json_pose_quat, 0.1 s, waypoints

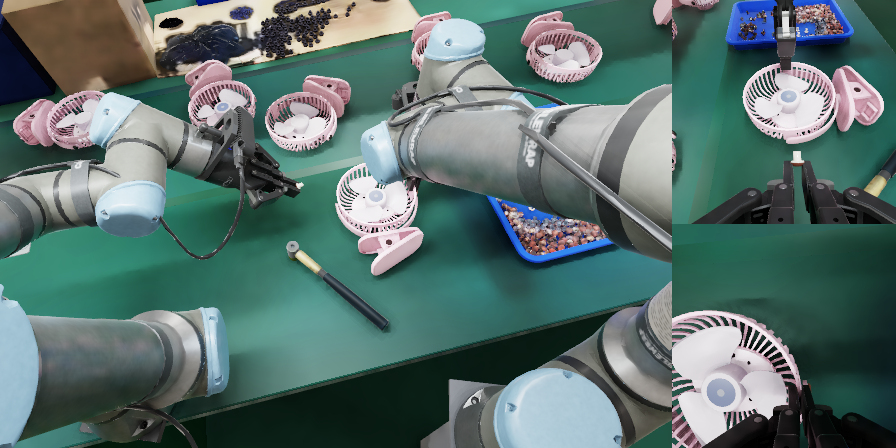R 432 -149 72, -3 9 -100, 31 -94 -10, 6. L 357 74 135, 20 -68 -71, -96 -28 -1, 11. Camera -76 -102 738, 51 12 -85, 12 -99 -7
{"right": {"position": [0.432, -0.149, 0.072], "rotation": [0.049, -0.986, -0.159, 0.006], "gripper": 0.006}, "left": {"position": [0.357, 0.074, 0.135], "rotation": [0.227, 0.739, -0.555, 0.307], "gripper": 0.011}}

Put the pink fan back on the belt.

{"right": {"rotation": [0.055, -0.986, -0.154, 0.006], "gripper": 0.000}, "left": {"position": [0.358, 0.060, 0.109], "rotation": [0.198, 0.765, -0.567, 0.233], "gripper": 0.000}}
